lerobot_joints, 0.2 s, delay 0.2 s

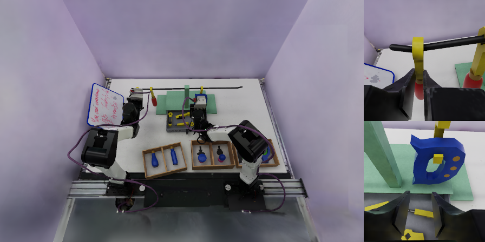R joints 40 106 51 40 39 9, 430 -77 114, 98 0 -21, 0 -100 1, 34. L joints -9 96 40 57 -10 12, 473 266 183, 100 1 2, 1 -98 -21, 12. Camera -165 7 950, 52 1 -86, 0 -100 -1
{"right_j1.pos": 39.7, "right_j2.pos": 106.4, "right_j3.pos": 50.6, "right_j4.pos": 40.5, "right_j5.pos": 39.1, "right_j6.pos": 9.1, "right_grip.pos": 39, "left_j1.pos": -9.0, "left_j2.pos": 95.6, "left_j3.pos": 39.6, "left_j4.pos": 56.9, "left_j5.pos": -9.7, "left_j6.pos": 12.0, "left_grip.pos": 13}

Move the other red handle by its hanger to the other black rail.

{"right_j1.pos": 39.7, "right_j2.pos": 106.4, "right_j3.pos": 50.6, "right_j4.pos": 40.5, "right_j5.pos": 39.1, "right_j6.pos": 9.1, "right_grip.pos": 39, "left_j1.pos": -11.3, "left_j2.pos": 96.0, "left_j3.pos": 40.3, "left_j4.pos": 56.3, "left_j5.pos": -12.2, "left_j6.pos": 9.1, "left_grip.pos": 6}
